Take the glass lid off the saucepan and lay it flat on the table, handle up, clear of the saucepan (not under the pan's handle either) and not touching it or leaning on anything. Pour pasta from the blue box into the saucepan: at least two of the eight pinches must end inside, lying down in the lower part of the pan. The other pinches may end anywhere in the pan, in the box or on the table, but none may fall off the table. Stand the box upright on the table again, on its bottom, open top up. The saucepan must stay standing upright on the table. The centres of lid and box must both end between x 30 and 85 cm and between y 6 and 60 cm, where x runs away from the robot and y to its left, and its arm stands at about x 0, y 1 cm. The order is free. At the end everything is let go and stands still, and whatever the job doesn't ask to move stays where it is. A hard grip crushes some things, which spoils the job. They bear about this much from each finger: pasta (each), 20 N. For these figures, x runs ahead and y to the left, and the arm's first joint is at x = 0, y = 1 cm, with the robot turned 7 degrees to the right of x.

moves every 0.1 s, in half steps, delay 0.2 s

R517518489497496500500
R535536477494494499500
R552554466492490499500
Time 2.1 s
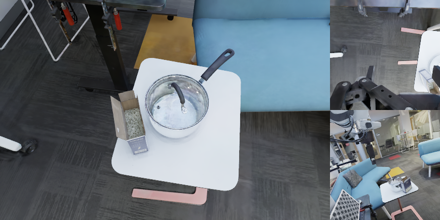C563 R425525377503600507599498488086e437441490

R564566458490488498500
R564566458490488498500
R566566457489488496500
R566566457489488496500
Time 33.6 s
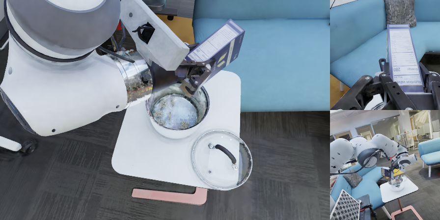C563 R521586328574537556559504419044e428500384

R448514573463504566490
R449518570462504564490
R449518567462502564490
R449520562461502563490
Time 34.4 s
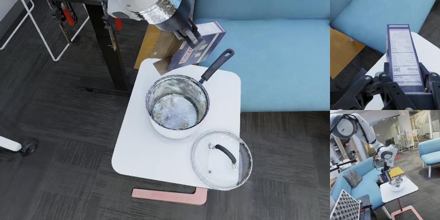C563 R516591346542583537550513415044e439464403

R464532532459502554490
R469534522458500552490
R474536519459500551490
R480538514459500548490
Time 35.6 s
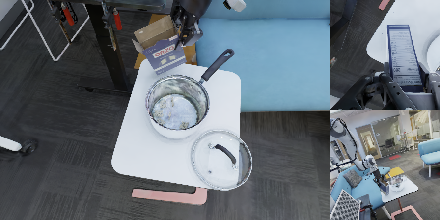C563 R506615363466594495533506406044e474463420

R515530467480492526490
R512522467484490521490
R509516467487490519490
R509512470487490516490
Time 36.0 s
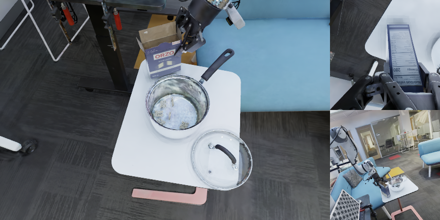C563 R506622363450585487529502404044e486471422

R511510473490488510490
R514510476493488508490
R512510477495488507490e527522517
R512508477495488504490e528520519
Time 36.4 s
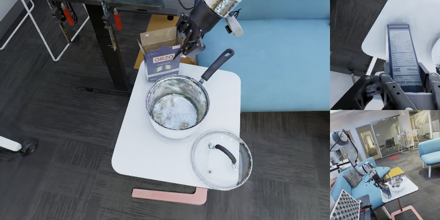C563 R506625362445582484528500404044e490476422

R515506480497488503490
R517506486498488501490
R519506485500488500490
R519506485500490500490
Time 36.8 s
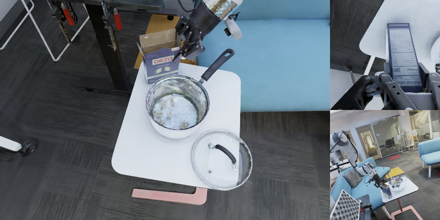C563 R505626361443580482529499404044e492478423

R517506483502490499490
R517506483502490499490
R517506486502490499490
R514506491500492497490
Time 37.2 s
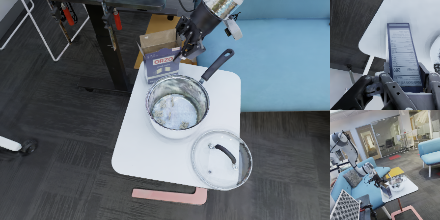C563 R505626361442580481530499405044e492478424

R512506496500494497490
R507506499
R506506501
R504506499
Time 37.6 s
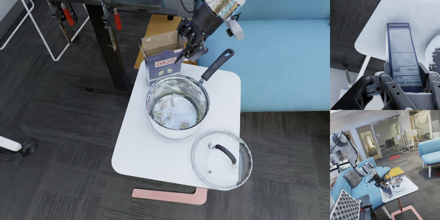C563 R507626359443579479533499406044e493479424

R504506502
R504506502
R504506502
R504506502
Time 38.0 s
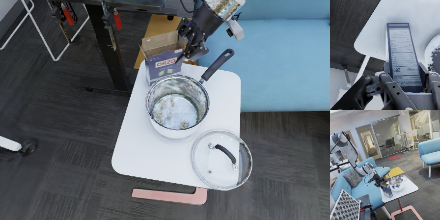C563 R507626359443579479534499406044e493479425

R504506502
R504506502
R504506502
R504506502
R504504502500500497540
R507504502500500497540
R519488508500500497540
R524470514500502500535
R536446522501502502526
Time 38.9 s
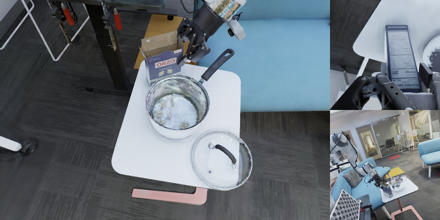C563 R508627359444580478534499406056e494479425

R544426532503502503516
R540392537502504506507e483442542
R534366539503504507500e471426547
R514386533503504507500
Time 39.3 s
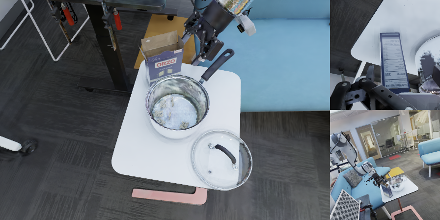C563 R516623359447581477535497406086e494478427

R492418525503504507500
R474452519503504507500
R465474518503504507500
R464480519503504507500
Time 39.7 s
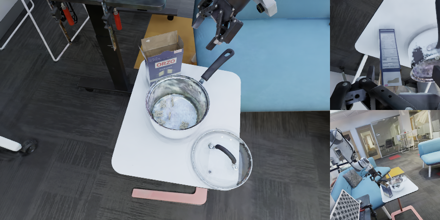C563 R523610361447582477535496407086e493472431

R473480517504504505500
R483480514
R492484509
R498490504
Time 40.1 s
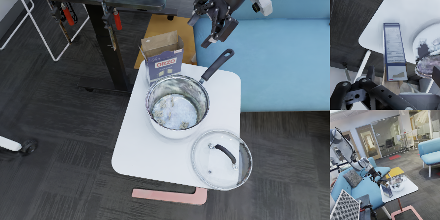C563 R519609363444580479534499406086e492471431

hold
R503504500
R503506500
R503508500
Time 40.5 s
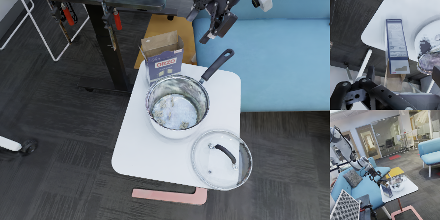C563 R518607364444580479534499406086e490469432

R504506499
R503506497
R502506496
R502504496
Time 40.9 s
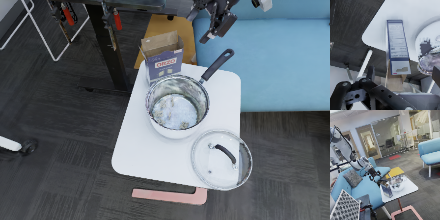C563 R518607364444580480534499406086e490469432

R505504496
R505504496
R505504496
R505504496
R505504496
R505502496
R503502497
hold
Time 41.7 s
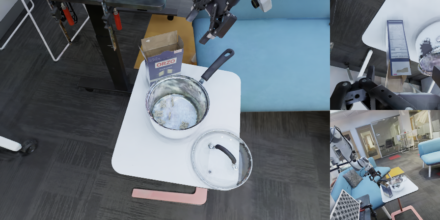C563 R518607364444580480533500406086e490469432

hold
hold
hold
hold
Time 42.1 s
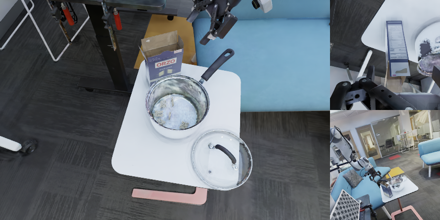C563 R519608364444580480534499406086e491469432

hold
hold
hold
hold
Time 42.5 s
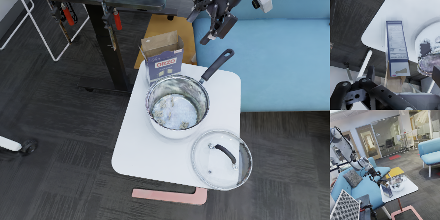C563 R519608364444580480534499406086e491469432

hold
hold
hold
hold
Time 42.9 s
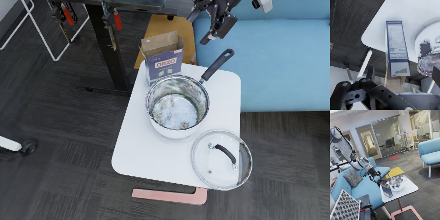C563 R519608364444580480534499406086e491469432

hold
hold
hold
hold
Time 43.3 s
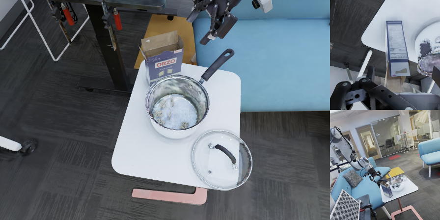C563 R519608364444580480534499406086e491469432

done
